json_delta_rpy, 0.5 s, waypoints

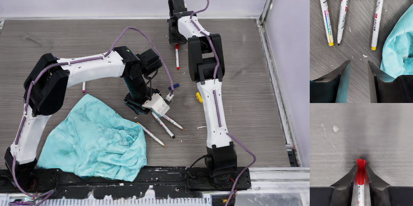R 586 -201 20, 57 0 -82, 1 -100 0, 13. L 231 -64 68, -20 -30 -93, -76 65 -4, 28. Camera -422 -101 1070, 56 -1 -83, -1 -100 0

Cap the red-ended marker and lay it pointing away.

{"right": {"position": {"x": -4.3, "y": 0.3, "z": -6.2}, "rotation": {"roll": -0.5, "pitch": 1.1, "yaw": 0.0}, "grip": 0.34}, "left": {"position": {"x": 0.1, "y": -0.1, "z": 0.1}, "grip": 0.31}}
